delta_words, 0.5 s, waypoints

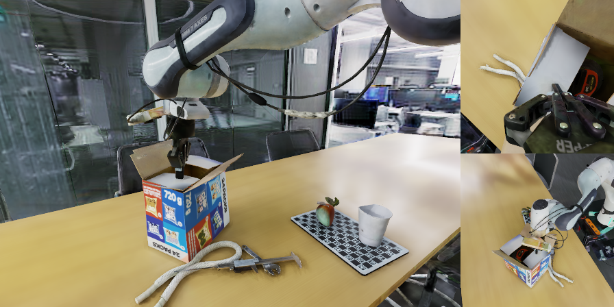R -149 240 600, -13 99 3, 12 -1 99, 0. Camera 489, -1 29 96, 100 2 0

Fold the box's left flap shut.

R right 3 near 2 tipleft 1
